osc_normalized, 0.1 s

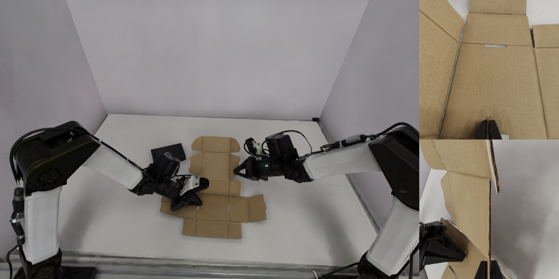R 331 -93 90, 35 74 -58, 35 -67 -65, 1. L 251 40 15, 3 -77 -64, -100 -3 0, 0. Camera -172 1 675, 75 1 -66, 2 -100 1

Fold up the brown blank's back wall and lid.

[-0.002, 0.000, 0.003, 0.005, -0.002, 0.006, 1.00, 0.005, -0.001, 0.001, 0.000, 0.000, 0.000, 1.00]
